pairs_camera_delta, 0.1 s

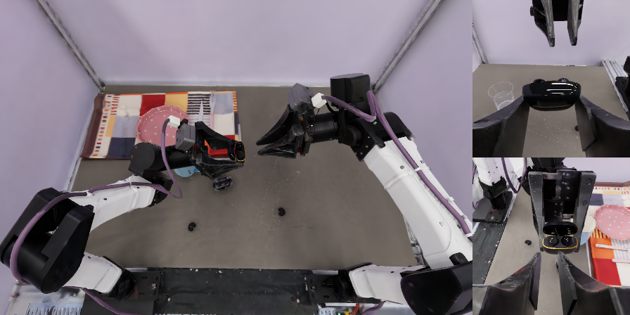R 58 -26 539, -98 15 9, -10 -89 45, 22. L 1 -10 593, 97 -16 -18, 6 89 -45, 54. Camera 801, 0 -45 -89

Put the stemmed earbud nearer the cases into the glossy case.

R: position x=-3 y=+0 z=+0 rotation rx=-0.1 ry=+0.8 rz=-0.5 grip=-22 | L: position x=+0 y=+0 z=+0 rotation rx=-0.1 ry=+0.0 rz=+0.0 grip=-19
